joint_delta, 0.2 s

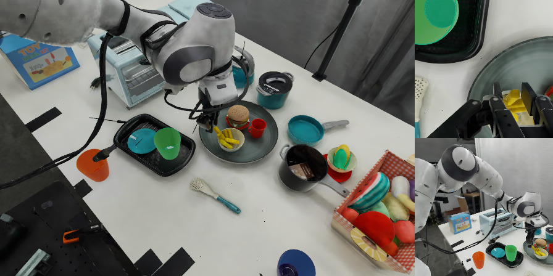R joints 34 38 -34 -101 26 131 59, 651 43 85, -2 -1 -100, 94 33 -2, 30. Camera 305 -293 688, 41 42 -81, 71 -70 0

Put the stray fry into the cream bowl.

R483524515513519521490501
